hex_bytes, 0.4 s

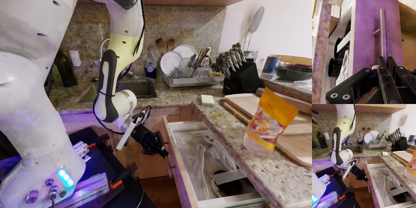R 32 437 382, 77 41 -49, -51 86 -7, 11. Camera 513, 0 46 89, 100 1 0

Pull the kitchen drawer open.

7F97FF8077FA811807810
